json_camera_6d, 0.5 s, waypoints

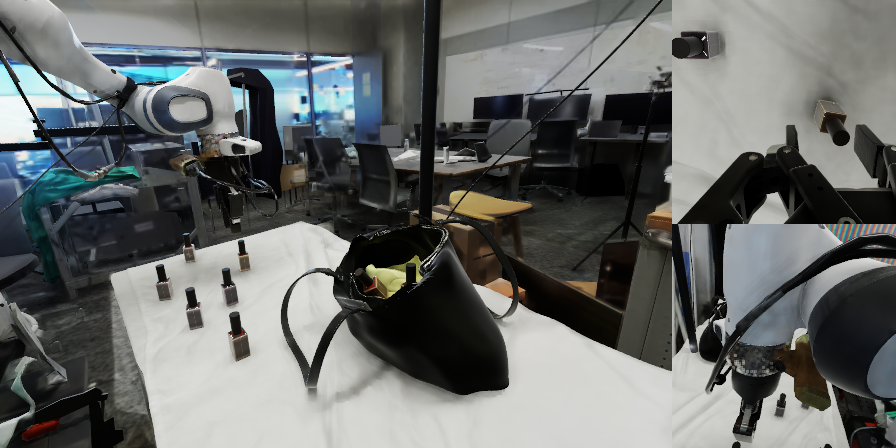R -249 4 818, 5 94 32, -56 -24 79, 46. Camera 389, -5 -95 -32
{"arm": {"position": [-0.249, 0.004, 0.818], "rotation": [-0.824, 0.224, -0.520, -0.564, -0.240, 0.790], "gripper": 0.046}}

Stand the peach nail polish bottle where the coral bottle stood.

{"arm": {"position": [-0.242, 0.011, 0.848], "rotation": [-0.835, 0.217, -0.505, -0.547, -0.247, 0.799], "gripper": 0.046}}
